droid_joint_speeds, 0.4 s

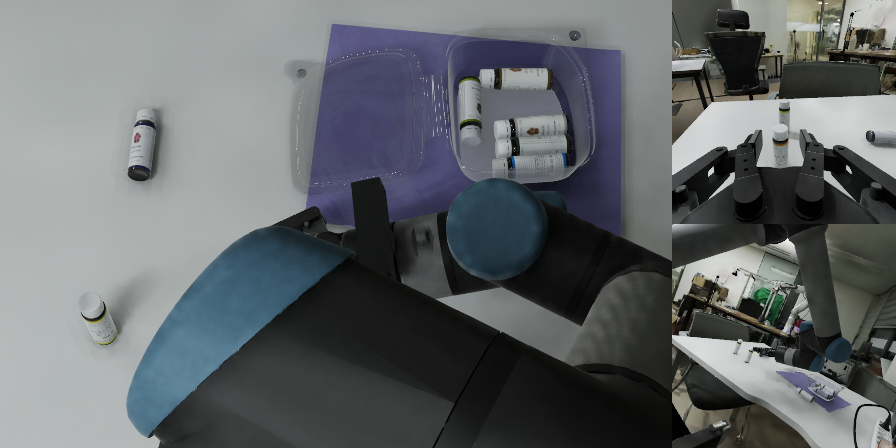R joints -209 -46 93 -73 -37 -159, 574 60 88, -9 96 -26, 100 9 0, 43. Camera 150 -34 1007, 48 0 -88, 1 -100 0

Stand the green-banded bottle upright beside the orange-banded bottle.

[0.08, 0.15, -0.68, 0.05, -0.49, -0.20, 0.50]
